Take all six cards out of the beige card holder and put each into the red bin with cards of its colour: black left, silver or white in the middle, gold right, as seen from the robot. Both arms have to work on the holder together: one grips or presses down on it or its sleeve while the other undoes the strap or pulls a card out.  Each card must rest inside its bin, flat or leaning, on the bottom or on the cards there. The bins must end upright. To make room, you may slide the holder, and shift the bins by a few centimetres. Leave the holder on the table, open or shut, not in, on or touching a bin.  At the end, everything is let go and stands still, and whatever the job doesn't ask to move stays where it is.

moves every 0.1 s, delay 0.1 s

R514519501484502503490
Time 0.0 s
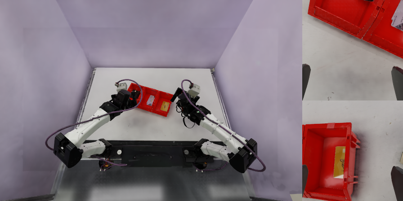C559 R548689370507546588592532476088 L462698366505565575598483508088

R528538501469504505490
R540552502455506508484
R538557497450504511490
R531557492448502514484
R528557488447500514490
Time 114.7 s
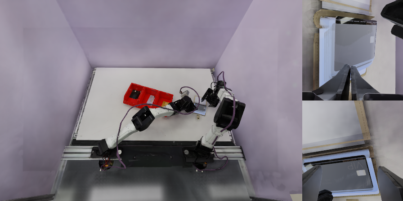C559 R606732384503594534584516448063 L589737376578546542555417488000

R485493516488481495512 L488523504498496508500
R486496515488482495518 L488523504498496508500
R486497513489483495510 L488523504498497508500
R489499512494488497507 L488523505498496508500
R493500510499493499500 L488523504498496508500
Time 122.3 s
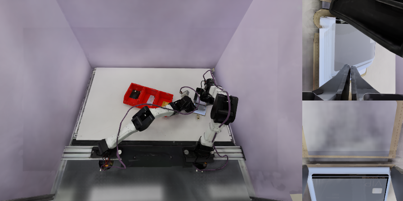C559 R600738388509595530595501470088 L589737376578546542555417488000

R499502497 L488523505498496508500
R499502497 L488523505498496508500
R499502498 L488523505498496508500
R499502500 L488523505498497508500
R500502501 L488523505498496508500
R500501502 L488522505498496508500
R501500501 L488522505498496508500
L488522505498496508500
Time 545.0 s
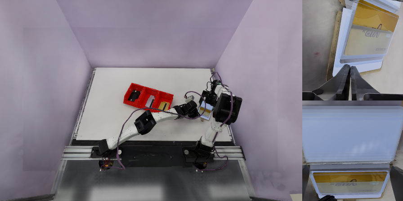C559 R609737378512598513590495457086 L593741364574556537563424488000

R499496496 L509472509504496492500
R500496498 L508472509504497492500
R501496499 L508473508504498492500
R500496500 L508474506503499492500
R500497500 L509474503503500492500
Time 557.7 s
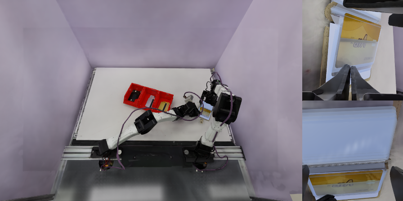C559 R610737378515598512589492455086 L596739367581542541552416484000

R495499497 L479548494494498516500
R496500498 L480548494494498516500
R498500500 L480548494494498516500
L479548494494498516500
L479548494494498516500
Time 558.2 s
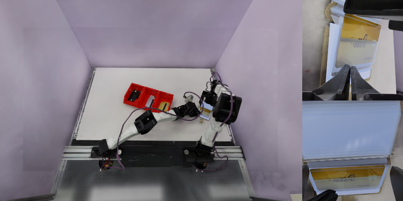C559 R609737377513599510589493456086 L596739367581542541552416484000

L479548494494498516500
L479549494494498516500
L479548494494498516500
L480548494494498516500
L479548494494498516500
L480548494494498516500
R501500502 L480548494494498516500
R500500503 L479548494494498516500
R500501504 L479548494494498516500
R500501504 L480548494494498516500
R500502502 L480548494494498516500
R500503501 L479548494494498516500
R499504499 L479548494494498516500
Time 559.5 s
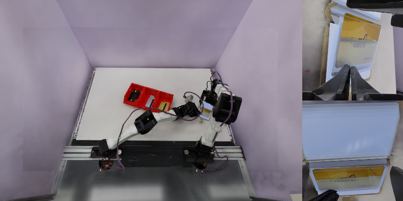C559 R610736378513598512589493456086 L596739367581542541552416484000

R499504499 L479548494494498516500
R499504499 L480548494494498516500
R499504499 L479548494494498516500
R499504499 L479548494494498516500
R499504499 L479548494494498516500
R499504499 L480548494494498516500
R500503499 L480548494494498516500
L479548494494498516500
L480548494494498516500
L479548494494498516500
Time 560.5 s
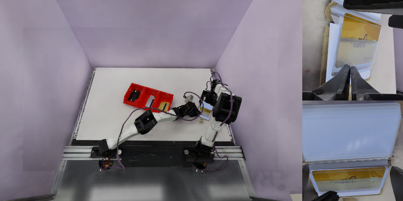C559 R609737378513599511589493455086 L596739367581542541552416484000

L479548494494498516500
R500501500 L480548494494498516500
R500502500 L479548494494498516500
R500503500 L480548494494498516500
R499504499499499500500 L480548494494498516500
R499505499 L480548494494498516500
R499505499 L479548494494498516500
R499504500 L479548494494498516500
R499503500 L480548494494498516500
R499503500 L479548494494498516500
R499503500 L479548494494498516500
R499503500 L479548494494498516500
R499502499 L479548494494498516500
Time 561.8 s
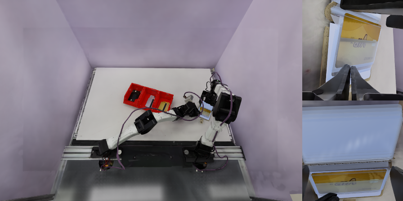C559 R609738378513599510589493455086 L596739367581542541552416484000

R499502498 L479548494494498516500
R499502498 L479548494494498516500
R500501498 L480548494494498516500
L480548494494498516500
L480548494494498516500
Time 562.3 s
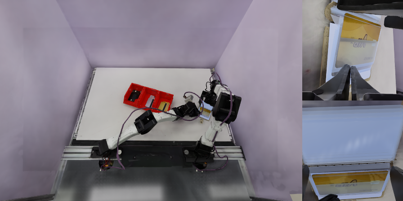C559 R609738378513599510589493456086 L596739367581542541552416484000

R500500499499500500500 L479548494494498516500
R500500498 L480548494494498516500
R500500498 L480548494494498516500
R499500497 L479548494494498516500
R500500497 L480548494494498516500
R500500497 L480548494494498516500
R501499497 L480548494494498516500
R502499497 L479548494494498516500
R502500497 L480548494494498516500
R502499497 L479548494494498516500
R502499497 L480548494494498516500
R502499497 L479548494494498516500
R502499497 L480548494494498516500
R501499497 L479548494494498516500
R501499497 L479548494494498516500
R501499497 L479548494494498516500
R500499497 L479548494494498516500
R500499498 L479548494494498516500
R500499498 L480548494494498516500
R500499498 L479549494494498516500
R500499498 L479548494494498516500
R499499498 L479548494494498516500
R499499498 L479548494494498516500
R499499498 L479548494494498516500
R499499498 L480548494494498516500
L479548494494498516500
R499499500 L479548494494498516500
R498498500502500500500 L479548494494498516500
R498498501503500499500 L480548494494498516500
R498497501505500498500 L479548494494498516500
R499497501505500498500 L479548494494498516500
R500497500505501498500 L479548494494498516500
R500497500505501497500 L479548494494498516500
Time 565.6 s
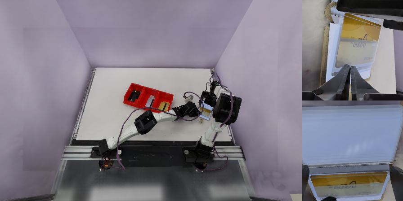C559 R609739378514598514589493456086 L596739367581542541552416484000

R499497500505501497500 L479548494494498516500
R500497500504501498500 L479548494494498516500
R500497500 L480548494494498516500
R499498500 L480548494494498516500
L480548494494498516500
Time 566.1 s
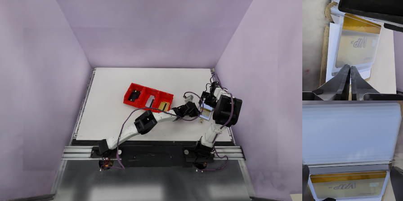C559 R609738378516597519589494455086 L596739367581542541552416484000

R499498500 L480548494494498516500
R499498500 L479548494494498516500
R499498500 L479548494494498516500
R499498501 L480548494494498516500
R499498501 L479548494494498516500
L479548494494498516500
L479548494494498516500
